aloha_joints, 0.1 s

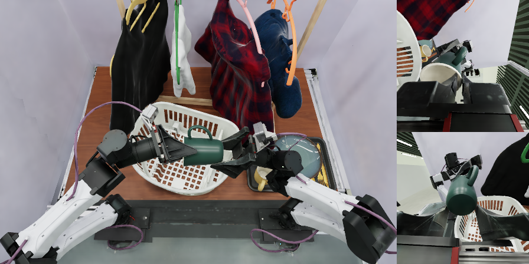R joints 39 57 18 70 -44 34, 133 -25 315, 5 93 37, 98 2 -19, 68. L joints -40 39 43 -4 29 -79, 125 49 368, 35 -94 0, -18 -7 98, 11. Camera -151 30 965, 48 0 -88, 1 -100 1
[-0.696, 0.672, 0.746, -0.069, 0.509, -1.378, 0.13, 0.688, 1.001, 0.319, 1.220, -0.760, 0.588, 0.78]

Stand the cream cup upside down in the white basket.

[-0.693, 0.676, 0.744, -0.069, 0.506, -1.369, 0.48, 0.685, 1.001, 0.318, 1.228, -0.756, 0.592, 0.31]
